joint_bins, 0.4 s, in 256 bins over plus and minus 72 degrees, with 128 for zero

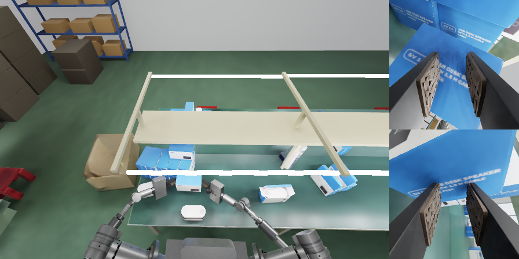R joints 107 -92 -116 -89 55 16 -103, 458 -7 182, 62 74 -25, 39 -2 92, 25. L joints 89 91 -77 -101 -76 34 -53, 467 206 184, 52 -80 -30, 47 -3 88, 25. Camera -63 32 1364, 66 2 -75, 2 -100 -1

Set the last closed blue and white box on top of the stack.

130 112 142 116 111 152 134 78 131 118 120 109 138 136 104 80
